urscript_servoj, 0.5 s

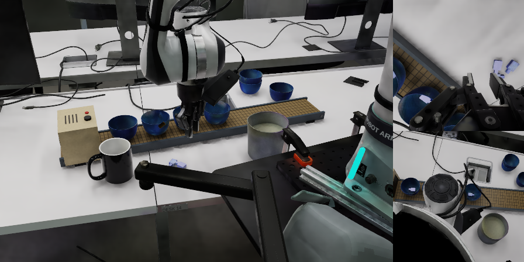R joints 53 43 -18 -129 50 169 -46, 447 219 101, 7 -3 -100, -62 78 -6, 30. Camera -384 528 667, 79 -30 -54, -36 -93 0
servoj([0.9324, 0.7535, -0.3087, -2.2458, 0.8702, 2.9463, -0.8095])
rq_move(166)

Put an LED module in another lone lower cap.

servoj([1.0627, 0.8238, -0.3544, -2.1668, 0.9341, 2.8461, -0.4138])
